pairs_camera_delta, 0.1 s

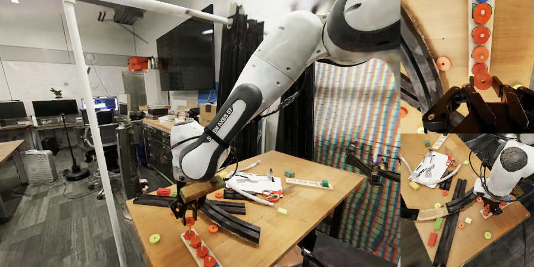R -38 299 607, 3 97 24, -85 16 -51, 35. Camera 518, -3 -97 -24

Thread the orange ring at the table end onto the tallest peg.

position x=+0 y=+5 z=+1 rotation rx=+0.0 ry=+0.1 rz=-0.1 grip=-35
